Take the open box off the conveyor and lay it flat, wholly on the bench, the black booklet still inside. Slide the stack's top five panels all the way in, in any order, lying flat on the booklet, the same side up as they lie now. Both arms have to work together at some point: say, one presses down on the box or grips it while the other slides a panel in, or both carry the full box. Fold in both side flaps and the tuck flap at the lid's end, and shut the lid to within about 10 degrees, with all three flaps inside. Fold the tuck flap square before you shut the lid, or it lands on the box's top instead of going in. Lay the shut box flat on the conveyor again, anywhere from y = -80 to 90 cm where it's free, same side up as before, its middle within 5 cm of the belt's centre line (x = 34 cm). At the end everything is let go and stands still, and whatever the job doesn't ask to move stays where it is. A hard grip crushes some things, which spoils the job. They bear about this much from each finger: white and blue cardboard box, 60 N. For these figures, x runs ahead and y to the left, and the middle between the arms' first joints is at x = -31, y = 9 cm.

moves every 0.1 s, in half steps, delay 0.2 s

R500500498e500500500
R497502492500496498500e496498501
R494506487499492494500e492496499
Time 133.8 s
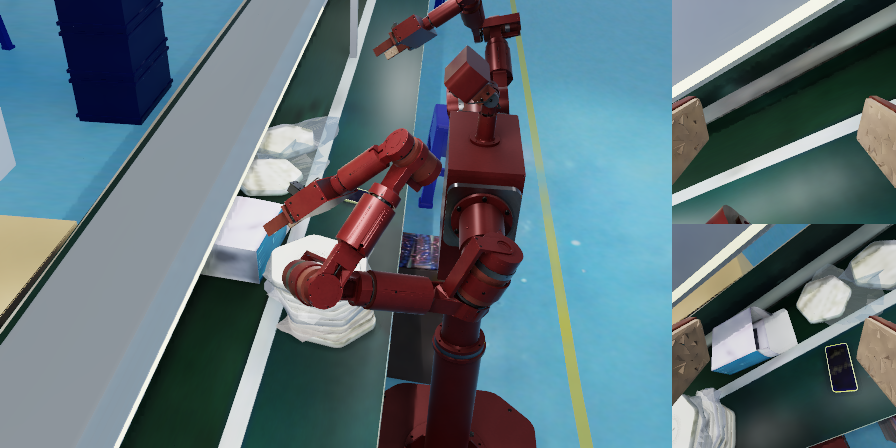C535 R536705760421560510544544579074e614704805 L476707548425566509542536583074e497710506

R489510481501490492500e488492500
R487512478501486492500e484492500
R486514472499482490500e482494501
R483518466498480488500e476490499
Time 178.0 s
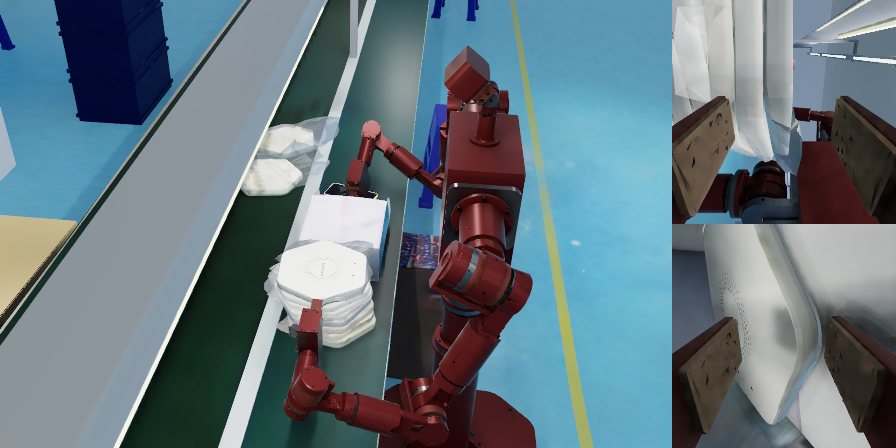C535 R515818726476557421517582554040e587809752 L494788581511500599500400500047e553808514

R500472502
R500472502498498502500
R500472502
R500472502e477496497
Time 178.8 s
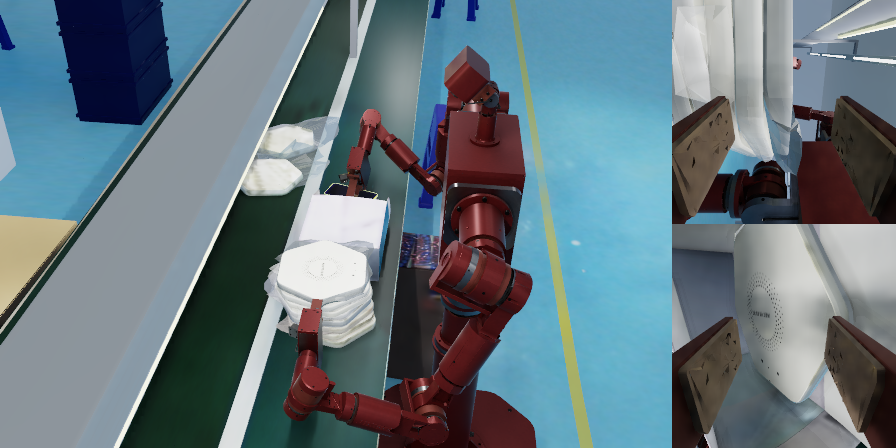C535 R515808727476556421516583553040e581807753 L494788581511500599500400500047e553808514

R500472500494496501500
R500472500494498501500
R500472500496498501500
R500472500496496503500
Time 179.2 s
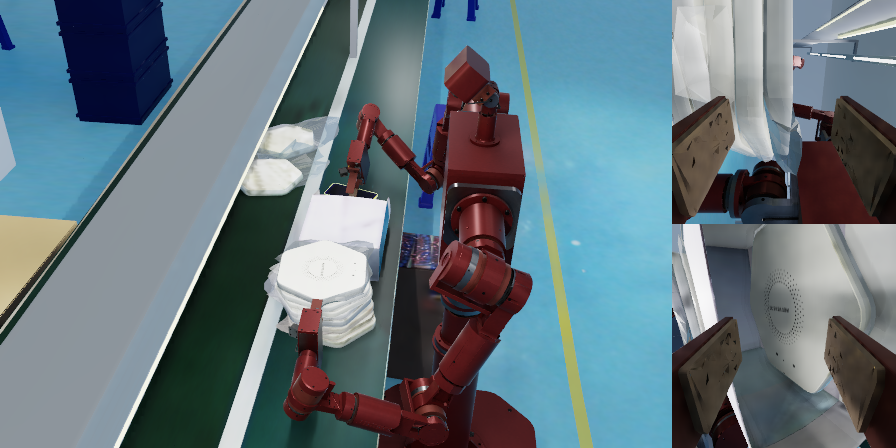C535 R515802726478553418514585551040e578806754 L494788581511500599500400500047e553808514

R500472500494496503500e497492519
R500476498e501492520
R500476500496498501500
R500474500494496501500
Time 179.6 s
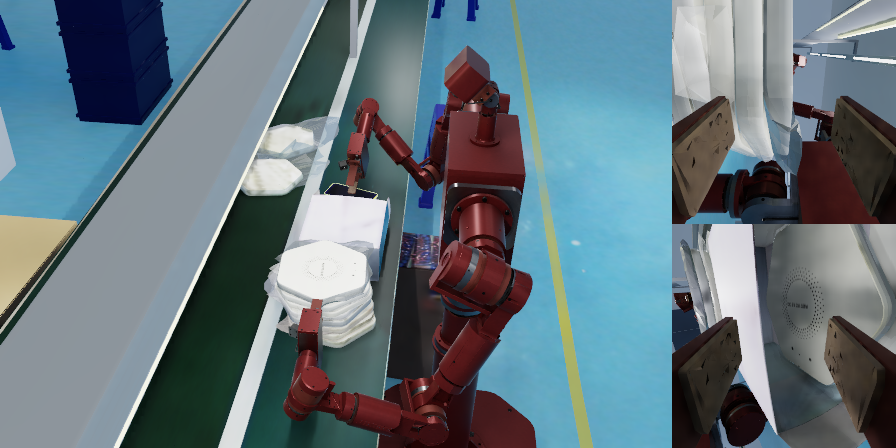C535 R515796726479550416513587548040e575804756 L494788581511500599500400500047e553808514

R500472498494496501500
R500472500496496503500
R500472500496496503500e497490521
R500472498494496501500e499490522
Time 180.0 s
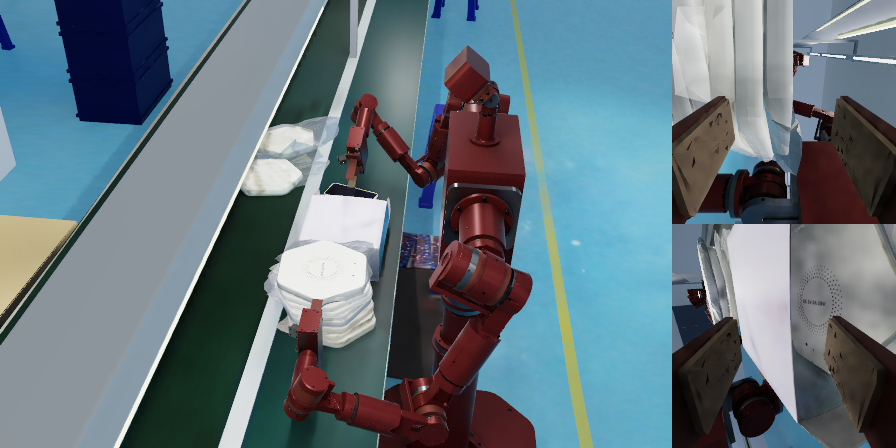C535 R515790726480546414511589545040e572802758 L494788581511500599500400500047e553808514

R500472500494496501500
R500476500
R500478500496498501460
R500478500496498501460
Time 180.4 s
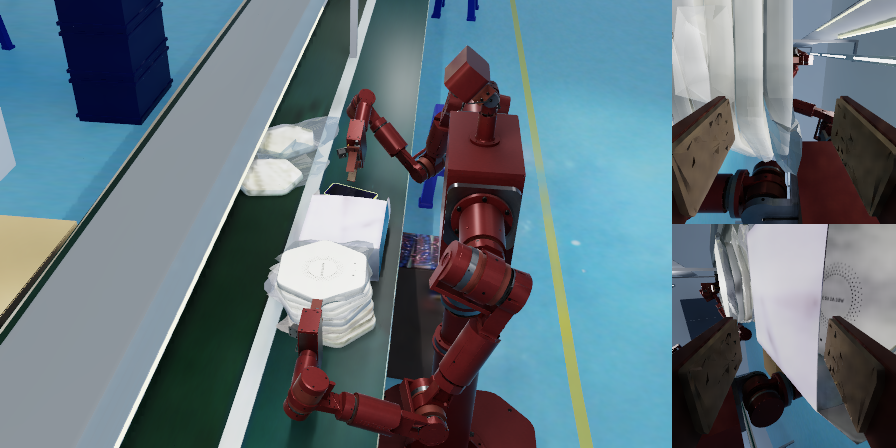C535 R515784726482543411509590542040e571800761 L494788581511500599500400500047e553808514

R500480500496498503486e502492516
R500484498e504494518
R502486500498498500500
R500486500
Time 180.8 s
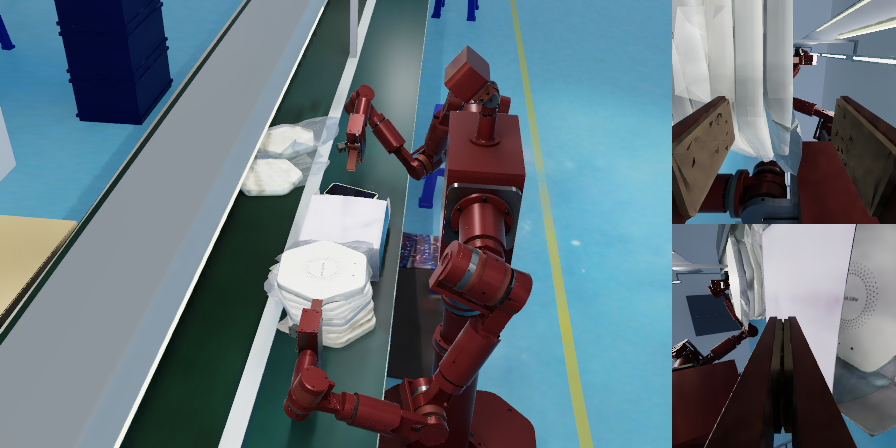C535 R515779726483540410507592540000e569799763 L494788581511500599500400500047e553808514

R500488498498498500500
R500490500
R500490500498498500500
R500490500
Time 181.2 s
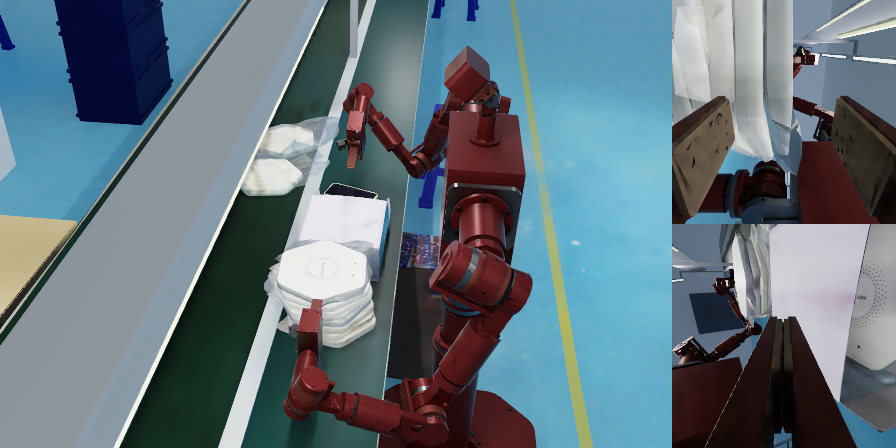C535 R515777726484539409506592538000e568798764 L494788581511500599500400500047e553808514

R500492500498500500500e506496511
R500494500e508498511
R500494500498498500500
R500494500
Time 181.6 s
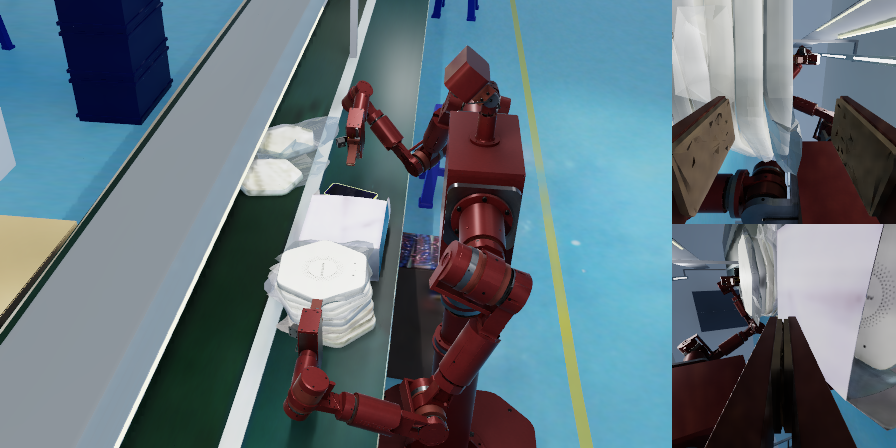C535 R515774726485537409506593537000e568797765 L494788581511500599500400500047e553808514

R500494500
R500494500
R502496500
R502496500
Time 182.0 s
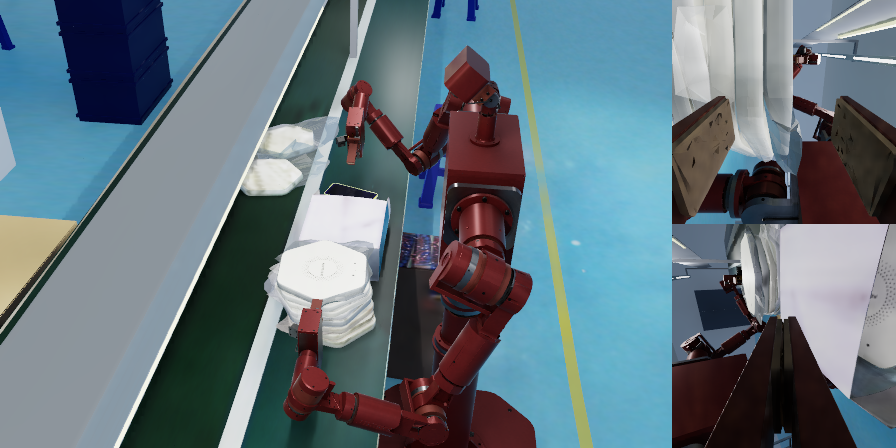C535 R515773726485536408506593536000e567796765 L494788581511500599500400500047e553808514

R500496500498498500500
R500496500
R500496498
R500496498
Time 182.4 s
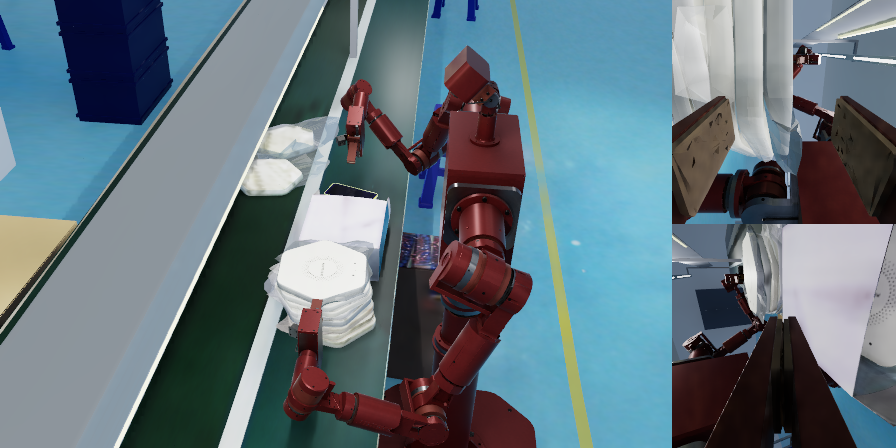C535 R515772726486536408506593535000e567796766 L494788581511500599500400500047e553808514

R500494500
R500494500
R500496500498500500500
hold
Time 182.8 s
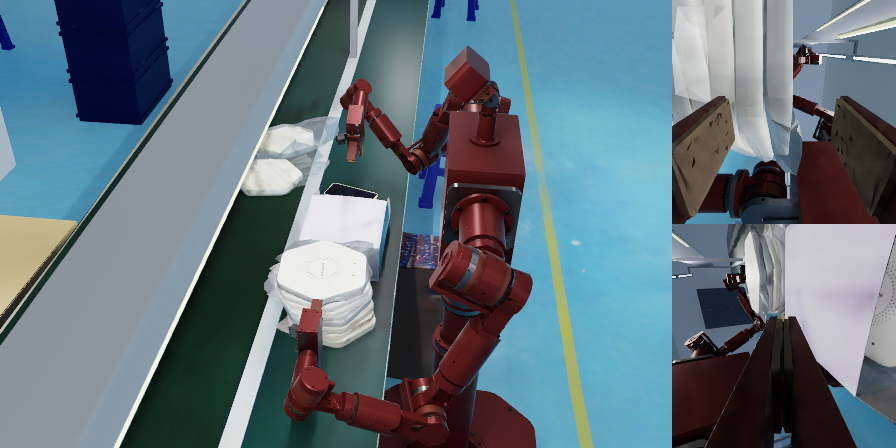C535 R515771726486535407506594535000e566796766 L494788581511500599500400500047e553808514

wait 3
R497498496e498500500
R490494485498498500500e492496499
R480490471498496500500e485494496
R470486456498494500500e479490495
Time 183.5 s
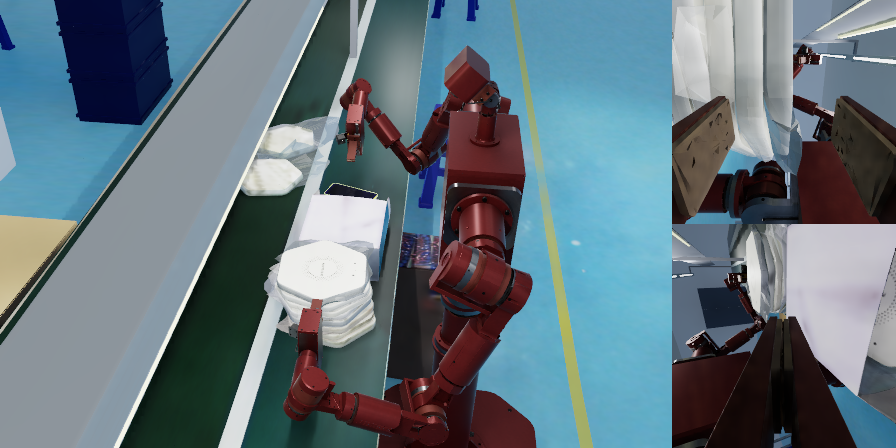C535 R515771725487535407505594534000e566795766 L494788581511500599500400500047e553808514

R464482442496492499500e473486494
R460480431496492499500e469484492
R460480419498492498500e466480491
R461480411500490498500e463476493
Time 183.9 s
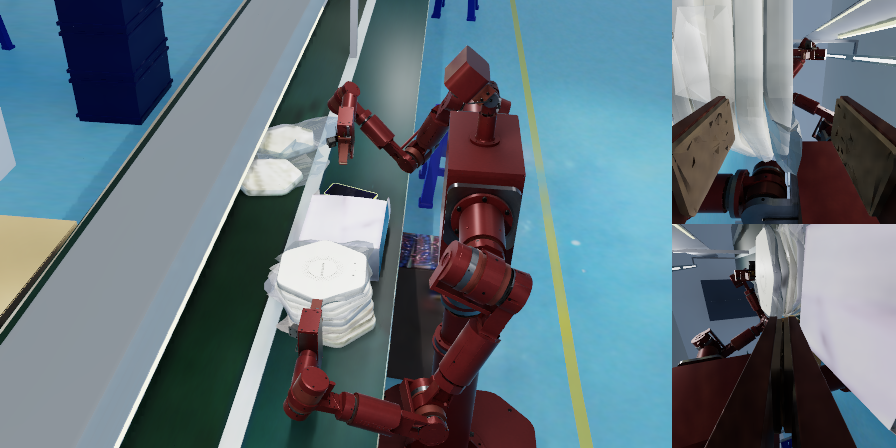C535 R508767714492532406504595532000e561793765 L494788581511500599500400500047e553808514

R464484402502490498500e461472493
R471492397504490497500e463470493
R477500396506490499500e465468495
R484506397508492499500e465466495
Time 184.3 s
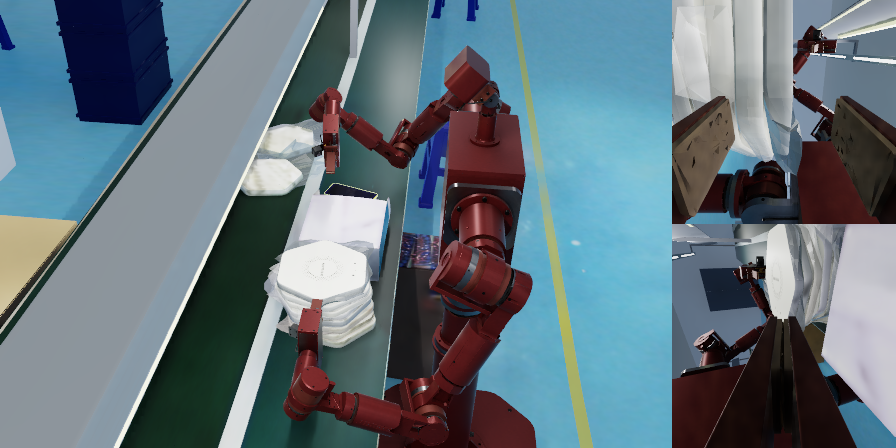C535 R500764694499532405503595532000e553788763 L494788581511500599500400500047e553808514

R492516400510494499500e467466497
R495524408512494500500e469464498
R499530417512494502500e470462500
R504536427515496504500e474464502
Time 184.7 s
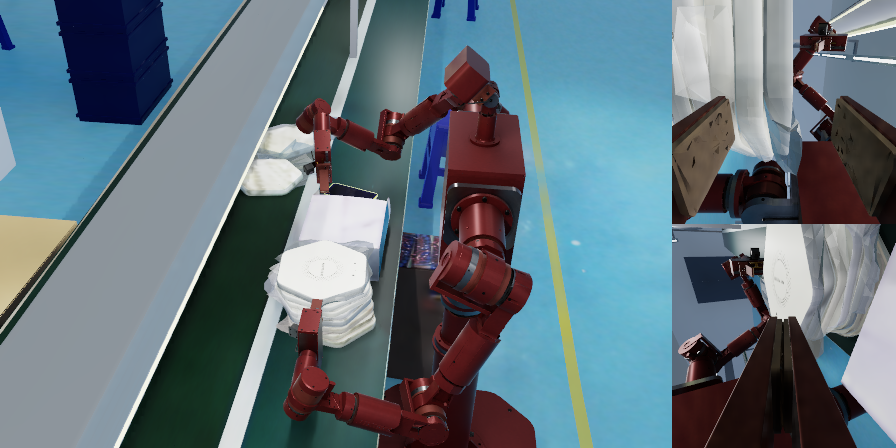C535 R496766672504538408502592538000e546780762 L494788581511500599500400500047e553808514

R506542439515496504500e476464501
R507540453513496504500e480468503
R505536465513498504500e484472502
R504532473510500503500e486476502
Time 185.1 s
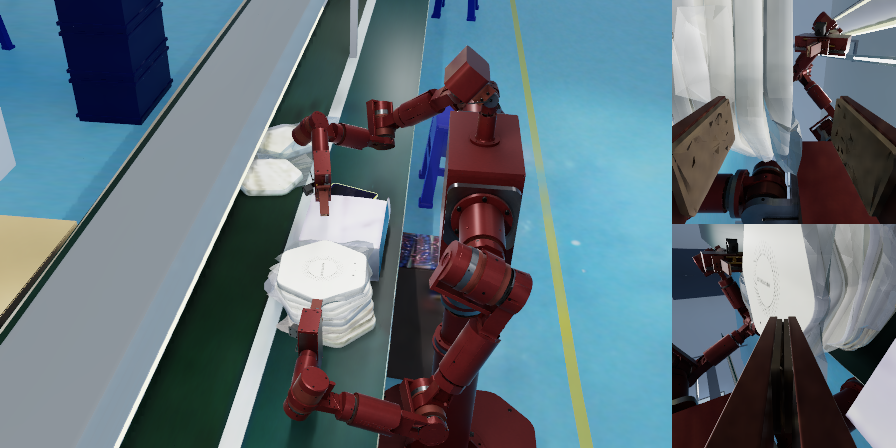C535 R497774657506548412499588548000e540773762 L494788581511500599500400500047e553808514

R503524481506500503500e490482501
R503514492e494490501
R500504498e498496498
hold
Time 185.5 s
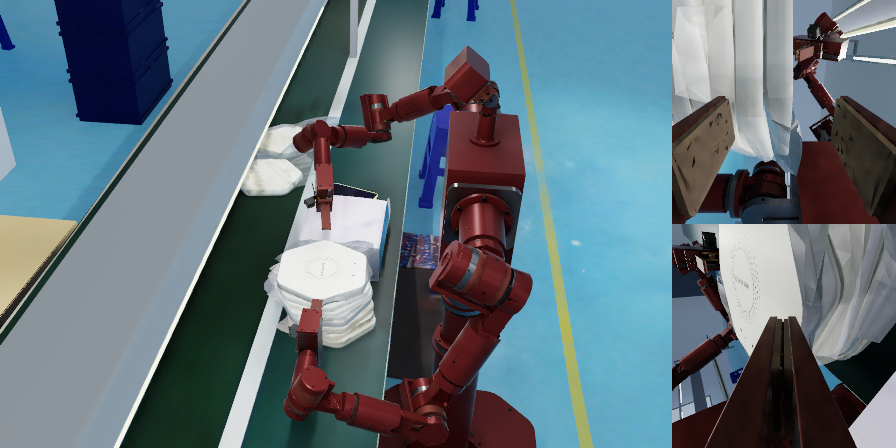C535 R498780652506553416496585553000e538768763 L494788581511500599500400500047e553808514

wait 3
R500512500 L501500504
R500524500 L501500510
R500528500 L502500512
R500528500 L500500512
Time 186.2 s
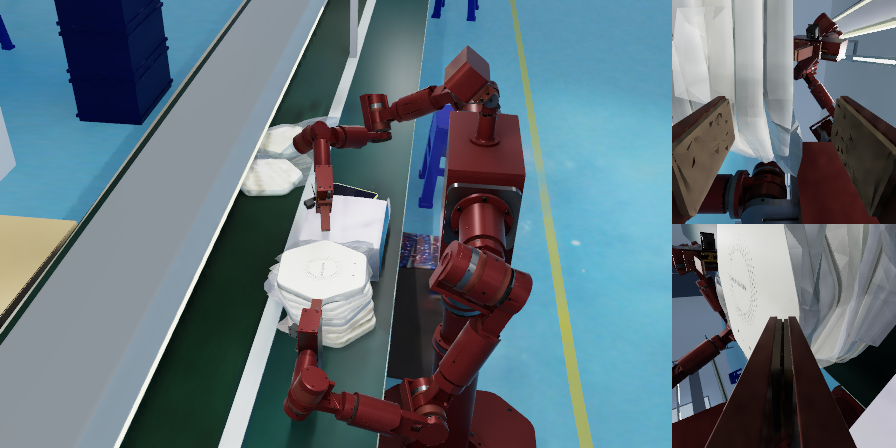C535 R498782652505553416496585553000e538768763 L493788582511500599500400500047e553808514

R500528500 L499500510
R500516488 L501500506
R499504476
R498500472
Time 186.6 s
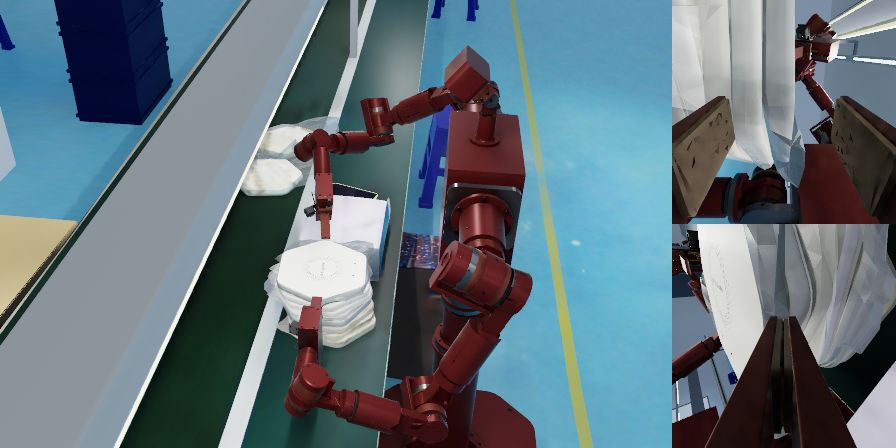C535 R498787651505553416495585553000e539771762 L494788584511500599500400500047e554808515

R500500472
R499500476
R499500476
R498500474
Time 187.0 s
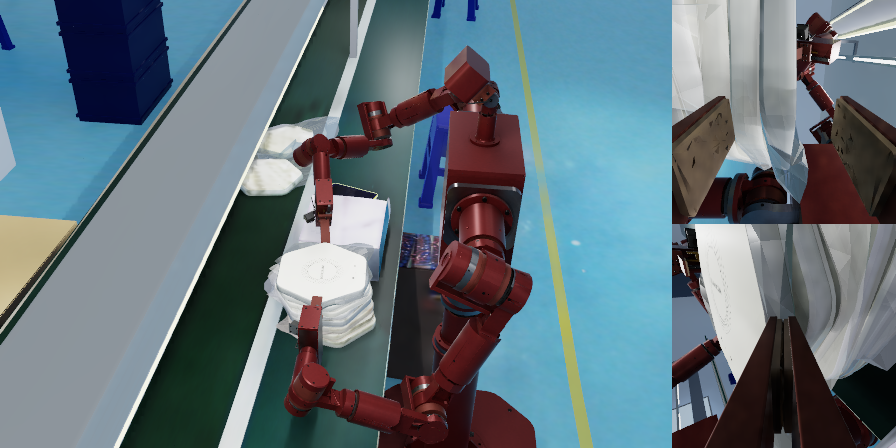C535 R497788646506553416496585553000e538772758 L494788584511500599500400500047e554808515

R498500474
R498500472
R499500476
R500500488 L500500500500500500460
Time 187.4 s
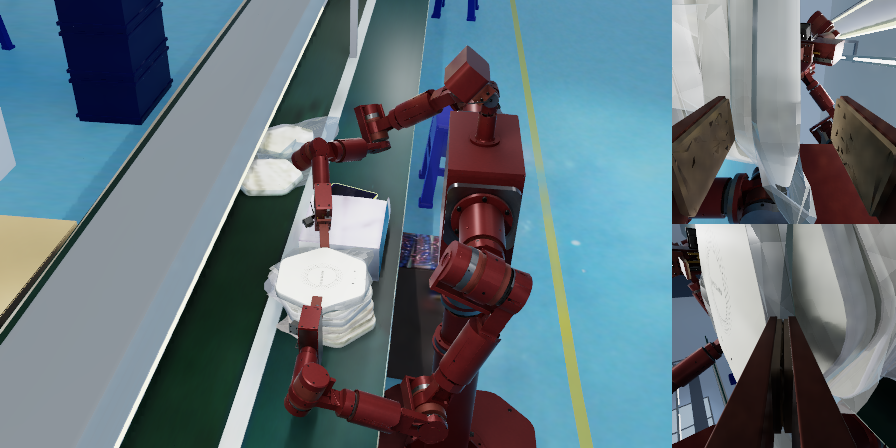C535 R497788640506553416496585553000e536772754 L494788584511500599500400500047e554808515

L500500500500500500460
L500500500500500500480
L500500500500500500481
L500500500500500500481
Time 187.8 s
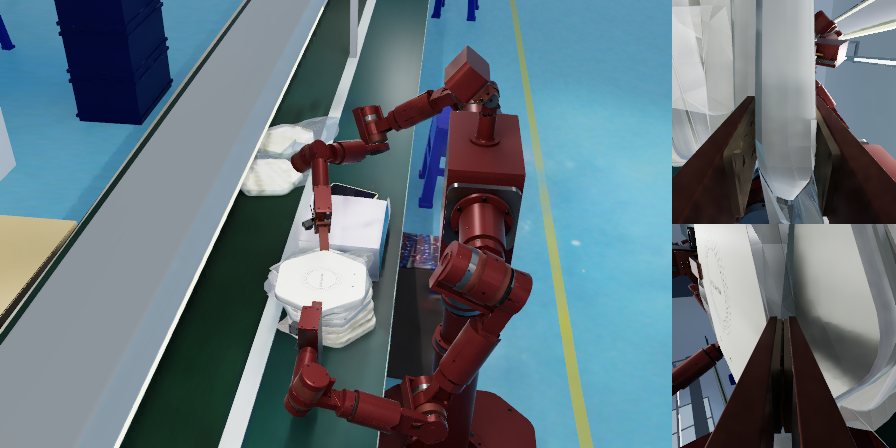C535 R497788638506553416496585553000e535772752 L493788584511500599500400500020e554808515

L500500500500500500481
R501492508 L500492500
R501484518 L500482500
R501480520 L500480500
R501480520 L500480500
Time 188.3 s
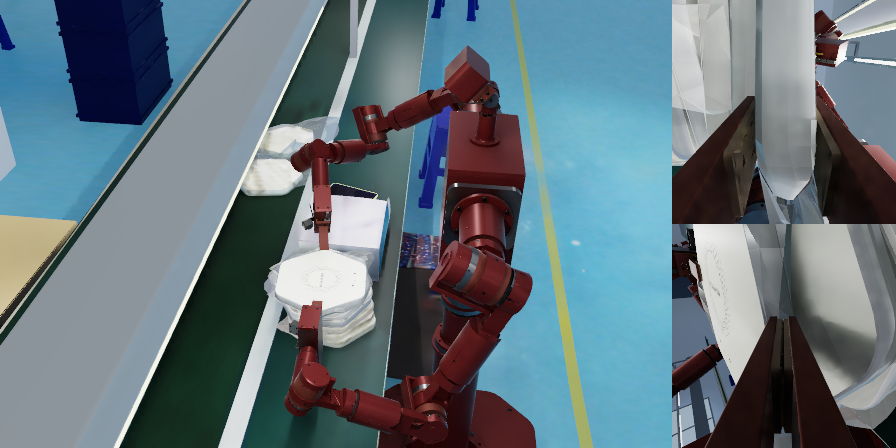C535 R497787639505553416496584553000e535771753 L494787584511500599499400500020e553808515

R501484518 L500482500
R497480508490504501500 L500482500
R496472501480510501500 L498478500500498502490
R496480499482508501500 L498482500
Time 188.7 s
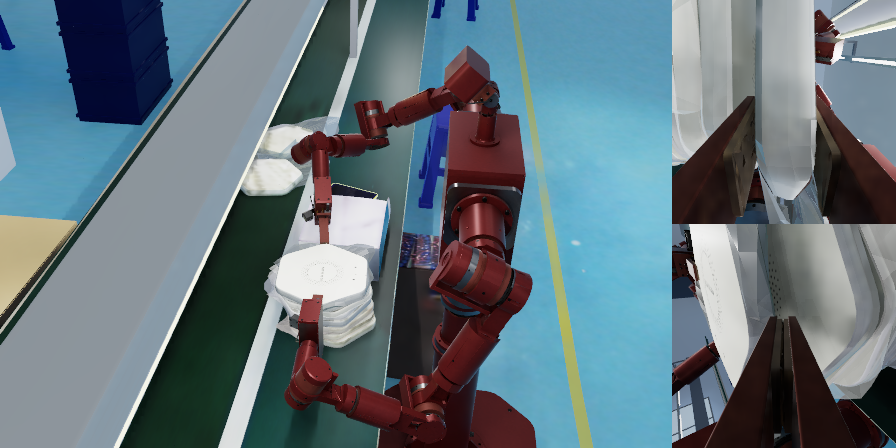C535 R496783643505552415496585552000e536770756 L494783585511500599499400500020e552808515

R498482498482506501500 L500482500500498500490
R496472499476510501500 L500478500
R498482500482508501500 L500484500
R496484501482508501540 L500482500500498500490
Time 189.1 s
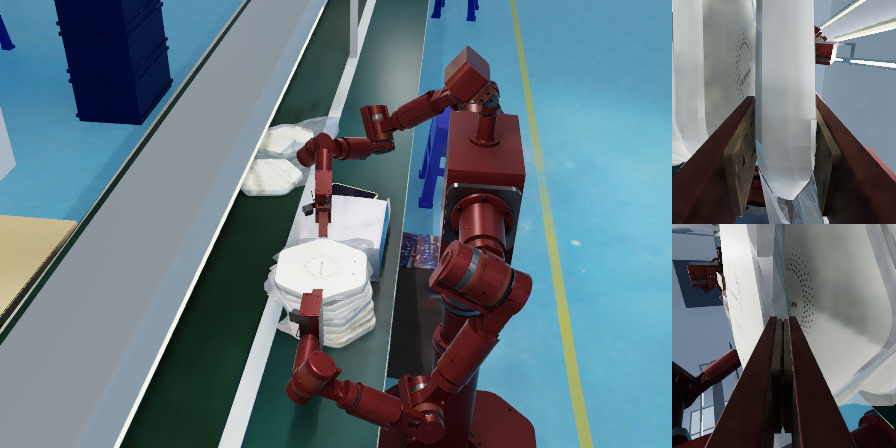C535 R496778642499539408498592539000e541776758 L494779585510500600499400500020e552808515

R494476499474512502540 L500476500500496500490
R494478499470512500524 L500474500
R496482499470512500506 L500474500500496502490
R496484499470512500500 L498472498
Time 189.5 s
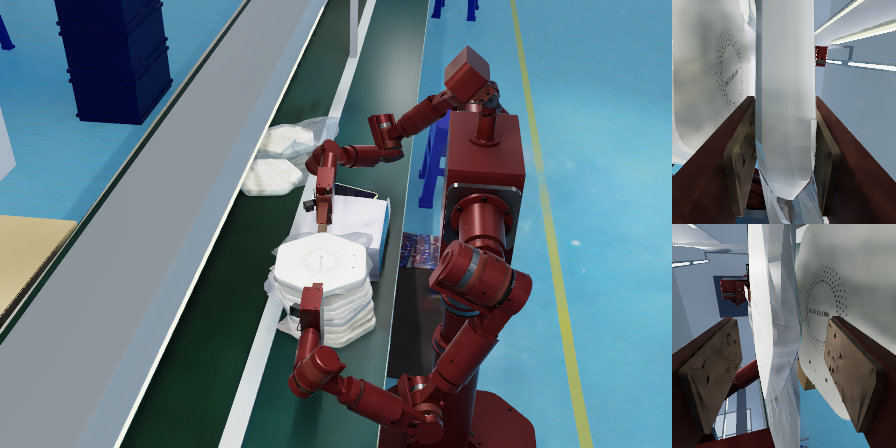C535 R495773642491522403500597522042e548784759 L494775585508500600499400500020e551807514

R496486499470512500500 L498474498
R496494488484508500500 L500484512
R501502478 L501496524
R498498474 L500500526
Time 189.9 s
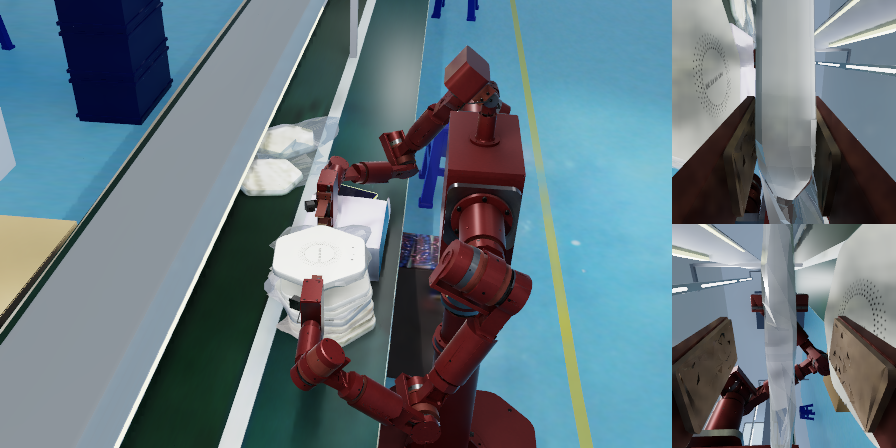C535 R494770641483502401500600502045e558794755 L493769585506500600500400500020e549807514

R498498474 L500500526
R499498482 L501500518
R501500494500500500460 L501500506
R500500500500500500460
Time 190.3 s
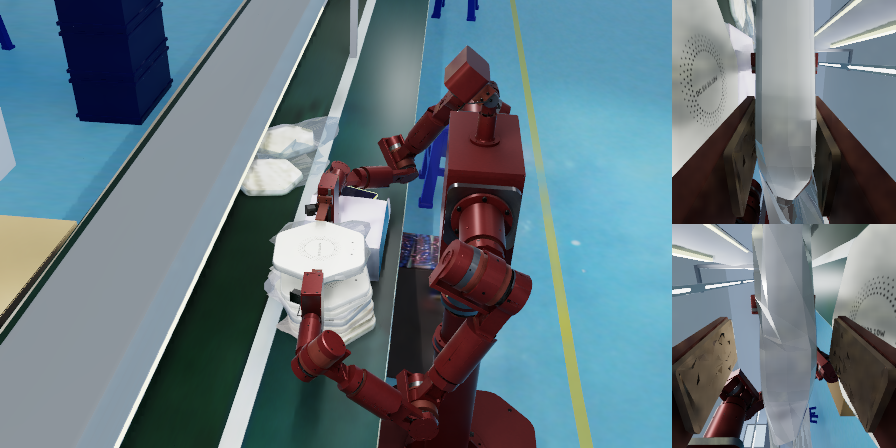C535 R494769636482500402499600500045e558795751 L493769590506501600500400501020e549807516

R500500500500500500480
R500500500500500500481
R500498500500500500481
L500500500500498500528
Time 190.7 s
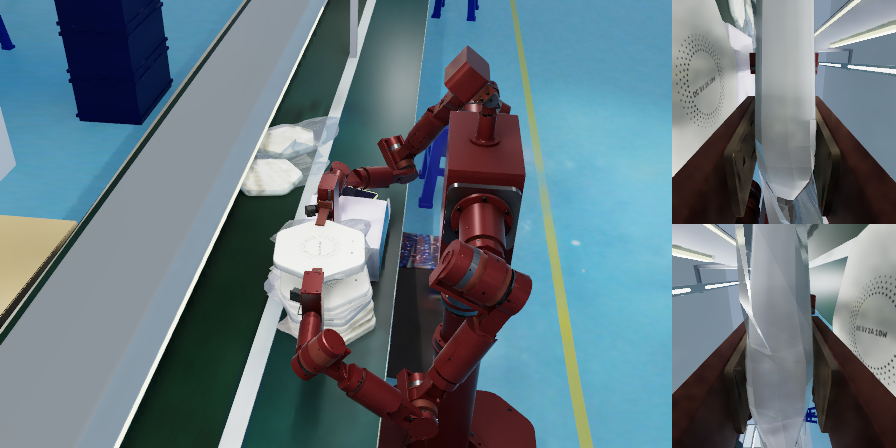C535 R494769636482500402500600500020e558795750 L494769591506500600500400500020e549807517

L500498500500498500528
L500500500500500500513
hold
hold
hold
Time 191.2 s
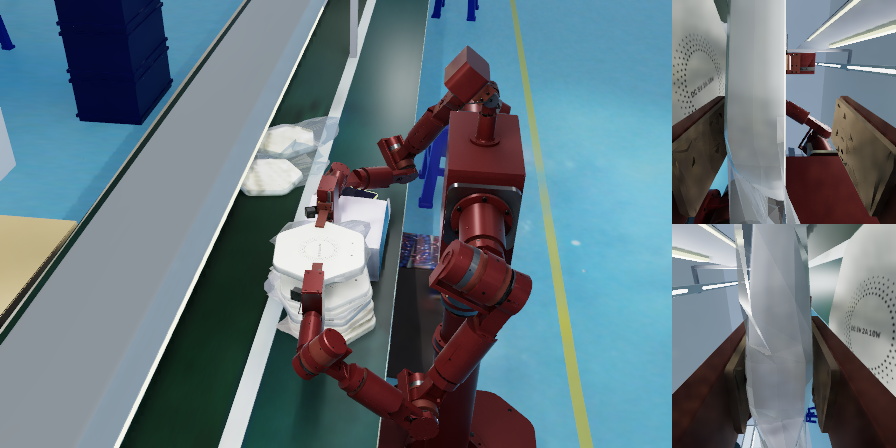C535 R494770636482501402500600501020e558795751 L494769591506500600500400500047e549807517

R501500510 L499500494
R502498518 L500500488
R502500518 L500500486
R502500516 L498500488
R502500516 L499500490
R500498514 L501500490
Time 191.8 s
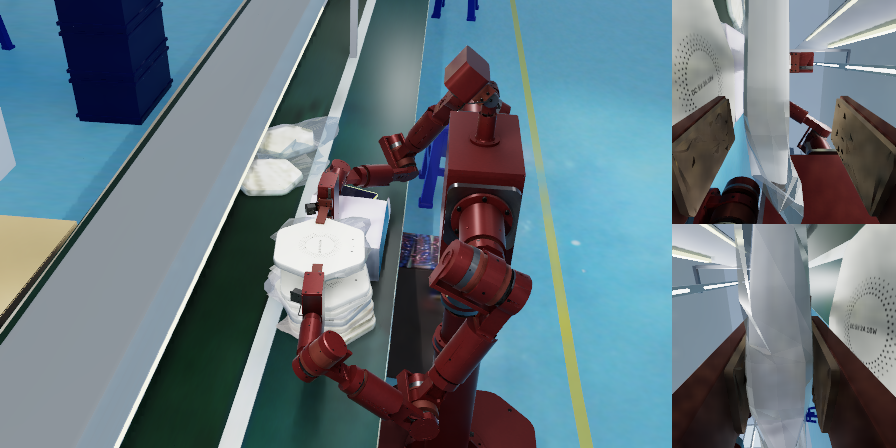C535 R494770639482501402500600501020e558795753 L494768589506499600500400499047e549807516

R502500512 L501500490
R501500508 L499500494
R501496506
R501492504
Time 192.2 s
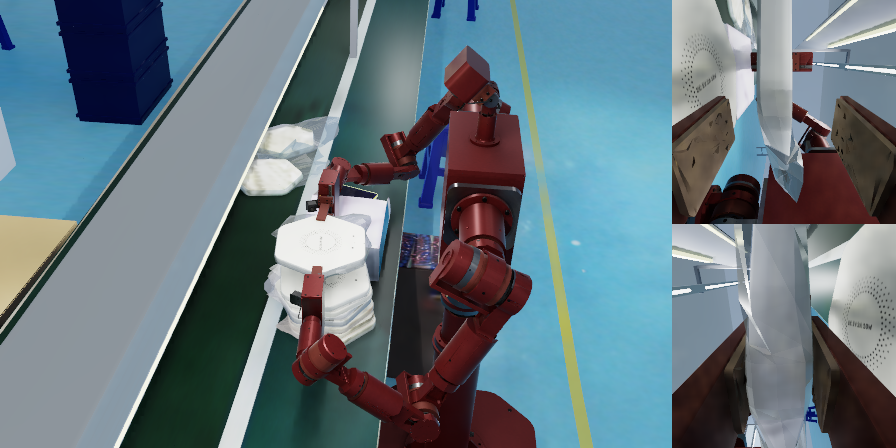C535 R494769641482501402500600501020e559794755 L494768587506499600500400499047e549807515

R500492502
R500494502
R500494502
R500494500
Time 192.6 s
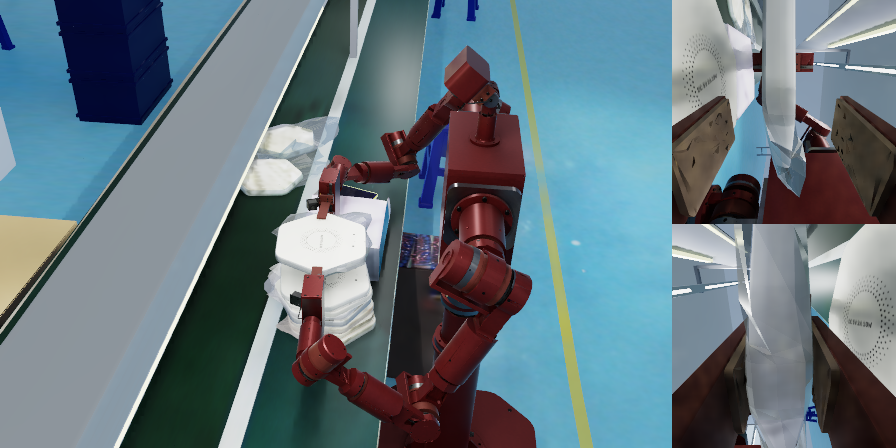C535 R495768642482501402500600501020e559794756 L494768587506500600500400500047e549807515

R500494500
R500496502
R500496502
R500496500
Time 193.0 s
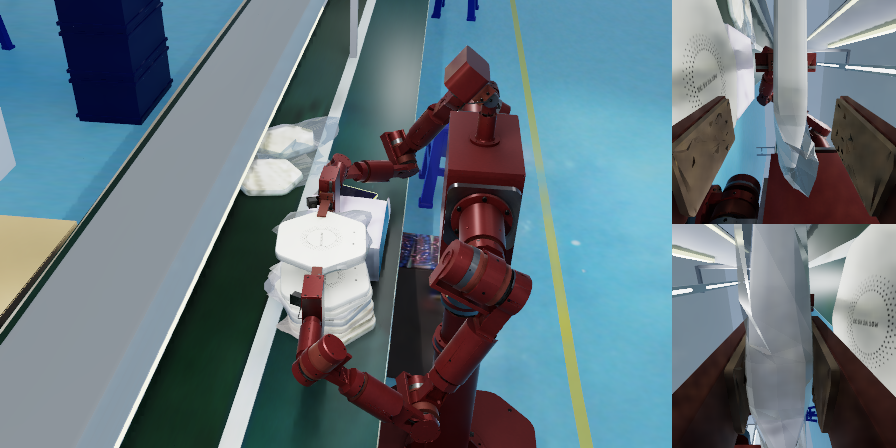C535 R495767642482501402500600501020e559794756 L494768587506500600500400500047e549807515

R500496502
R500494502
R500494500
R498496500
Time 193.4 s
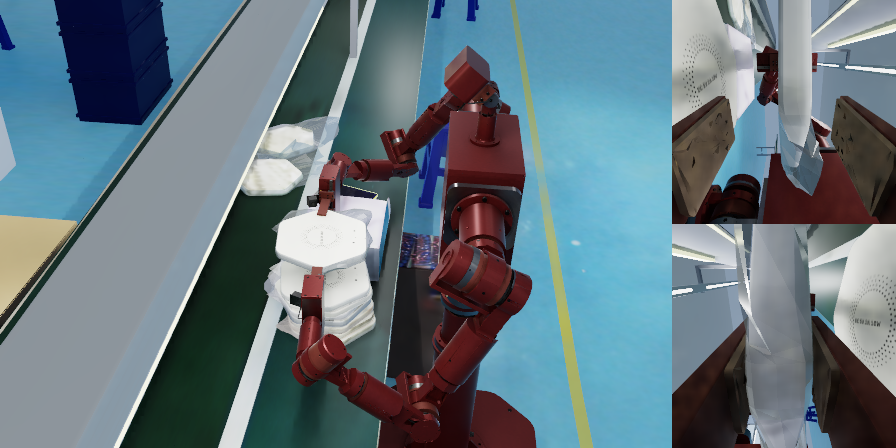C535 R495766643482501402500600501020e558793756 L494768587506500600500400500047e549807515

R500496502
R500496502
R500496502
hold
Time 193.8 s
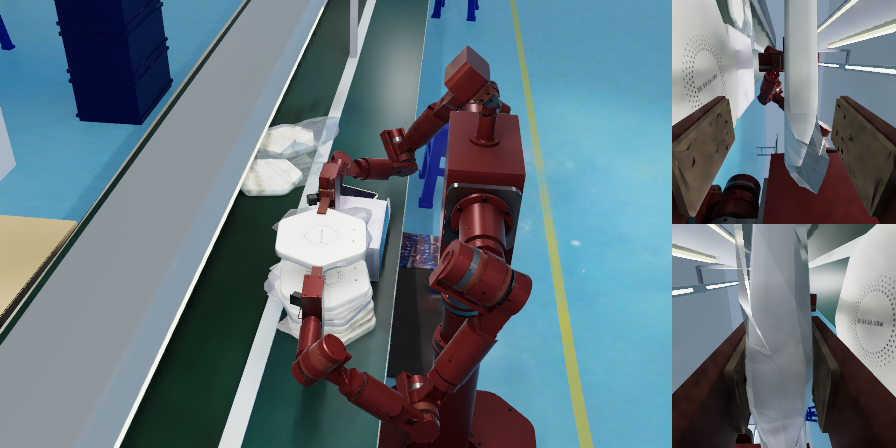C535 R495765643482501402500600501020e558793757 L494768587506500600500400500047e549807515

hold
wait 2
R495502505e500500498
R484506516502502502490e500500500
R472510534506504501490e501500504
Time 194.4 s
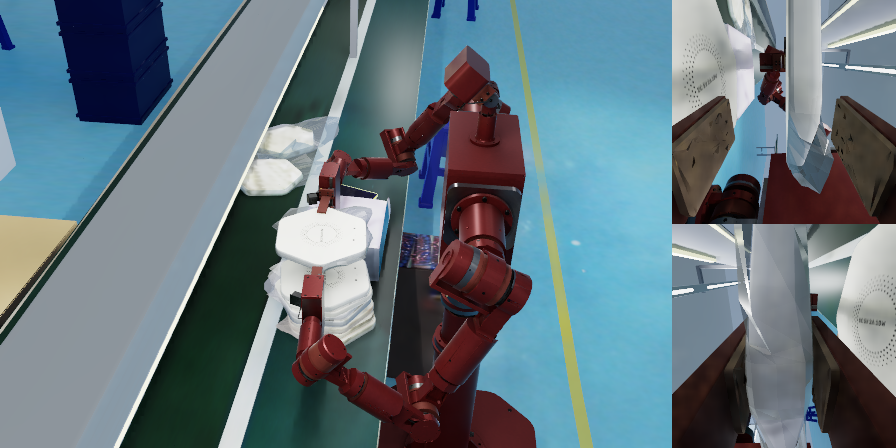C535 R495764643482501402500600501020e558792757 L494768587506500600500400500047e549807515

R461516554508504501490e503500506
R452520573508506503490e503500508
R446522590510508501490e505500509
R447526608512508498490e503500510
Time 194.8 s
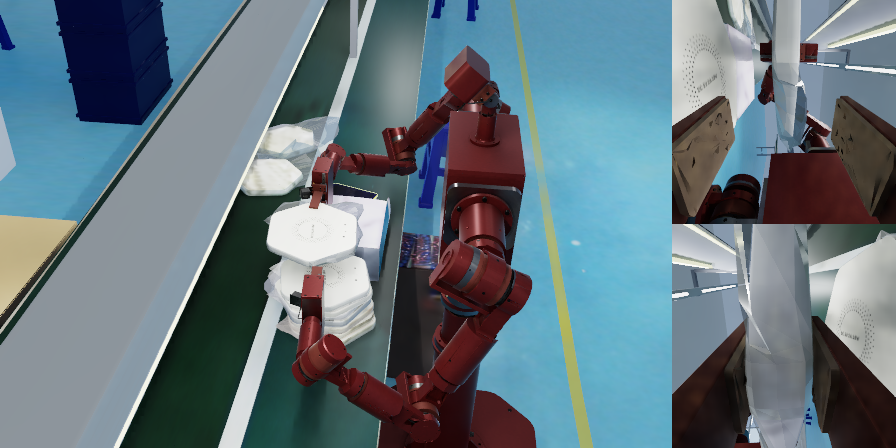C535 R488766652480505402498600505020e558792758 L494768587506500600500400500047e549807515

R453526626514508498490e504500514
R461526641512508498490e504498518
R473524651510508497490e507498519
R488522661509508495490e505496522
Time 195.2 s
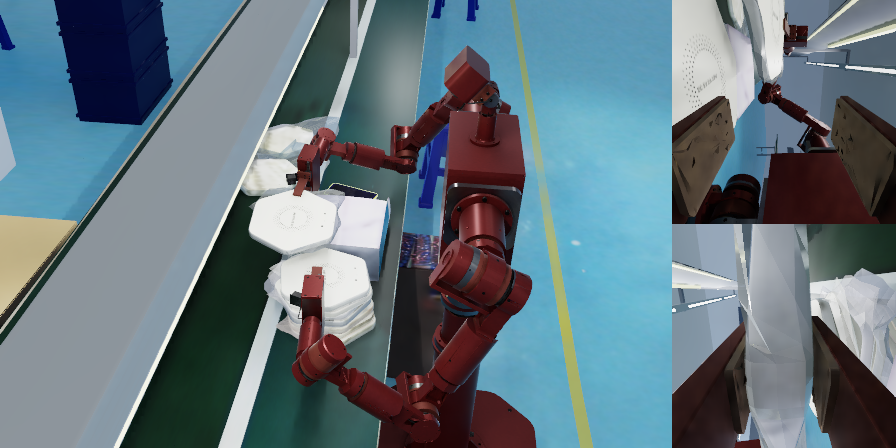C535 R477772677474514404500599515020e559792761 L494768587506500600500400500047e549807515

R509518664509506495490e505494523
R527512662505504493490e505494523
R542506658501504496490e508494525
R557502650499504496490e510492527
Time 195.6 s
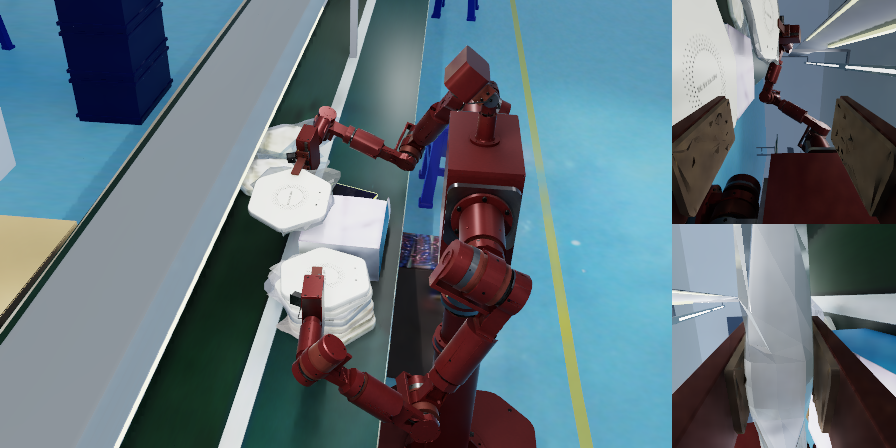C535 R476776713470521407505598521020e560791765 L494768587506500600500400500047e549807515

R572498637e510492527
R582492626498500500490e510490527
R588490609496498501490e510490527
R590490592494498503490e510490525
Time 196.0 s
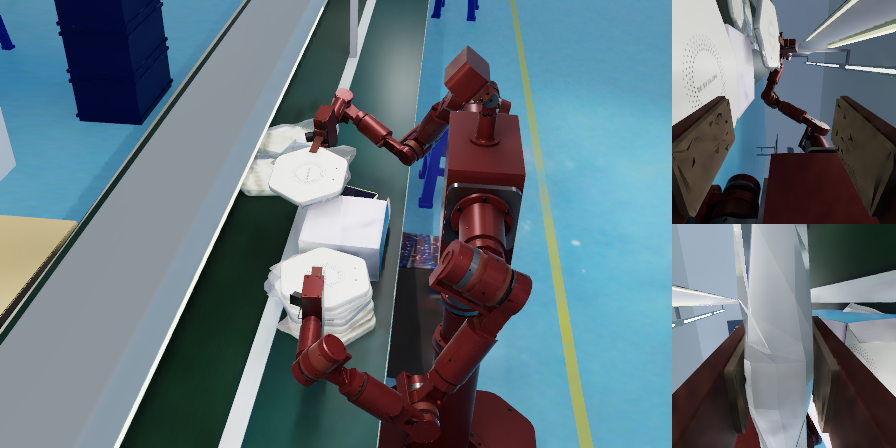C535 R490776744468522408508598520020e562790771 L494768587506500600500400500047e549807515

R588490579495498505490e511492521
R582492563496496503490e509492521
R572490553497498505490e509492519
R560492538497498505490e508494513
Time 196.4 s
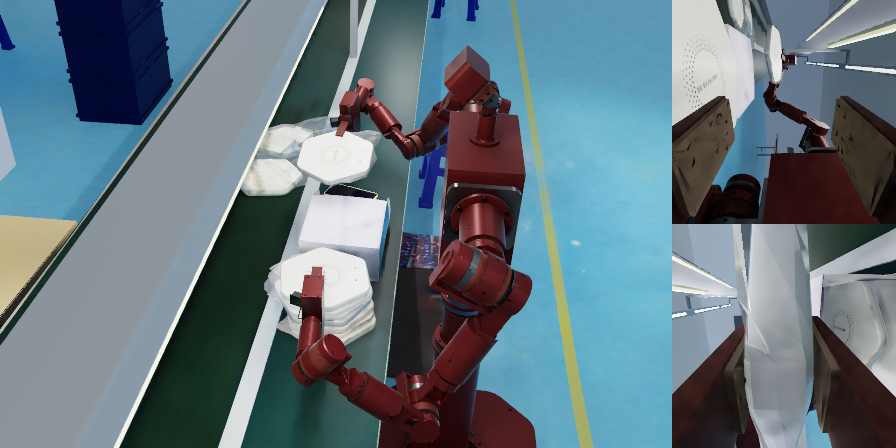C535 R509773764469518406506598517020e564788776 L494768587506500600500400500047e549807515

R544496524499498504490e505496509
R524498513e503498506
R509500505e500498502
hold
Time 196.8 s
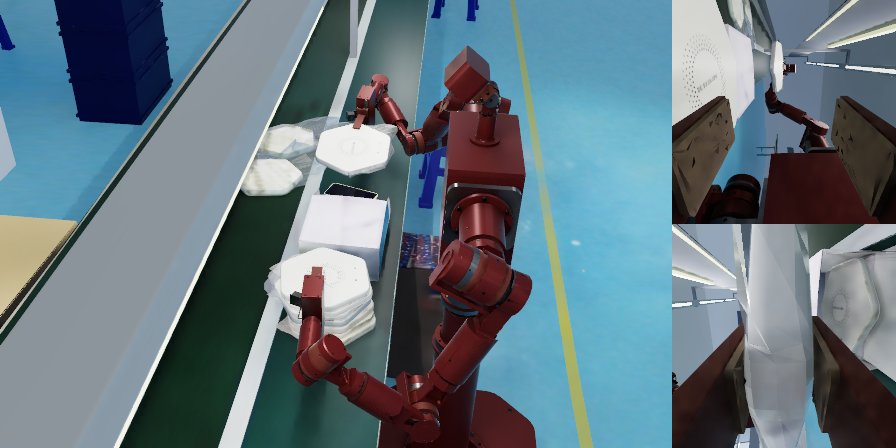C535 R520772771470515406503599515020e565786778 L494768587506500600500400500047e549807515

hold
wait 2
R498506502e500500500
R495522505e500502498
R491542507502502500490e501506494
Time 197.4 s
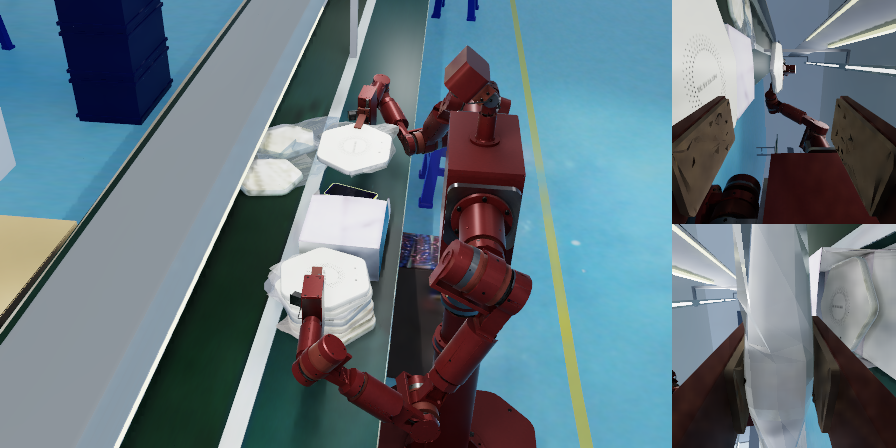C535 R521772771470515406502599515020e566787778 L494768587506500600500400500047e549807515

R491558509504504499490e501508492
R495568507504502497490e503510490
R501574504504500497490e503510490
R506572501e503510490
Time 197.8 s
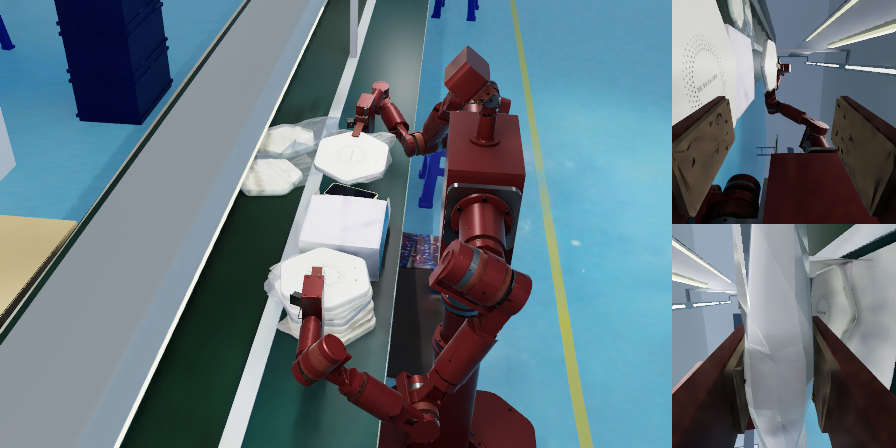C535 R519782773469517407502598518020e566787778 L494768587506500600500400500047e549807515

R510562497502498498490e503510492
R510548497502496498490e501506494
R508530497e500502498
R504510497e500502498
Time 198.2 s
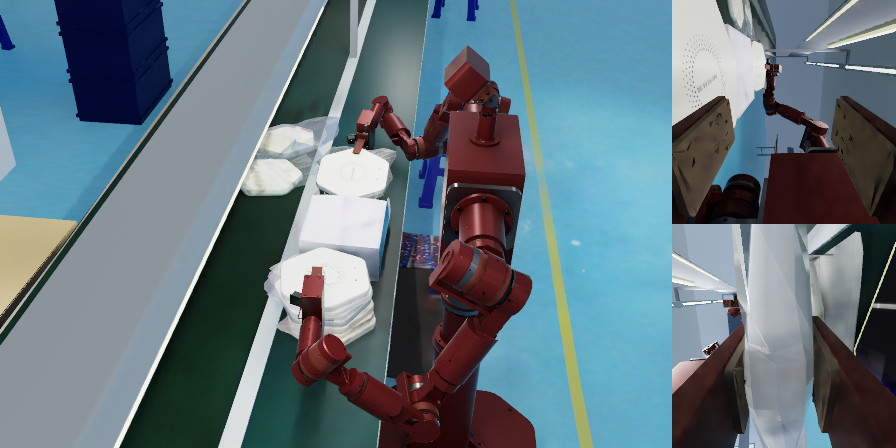C535 R520796774470520407502598520020e566790776 L494768587506500600500400500047e549807515

hold
hold
hold
hold
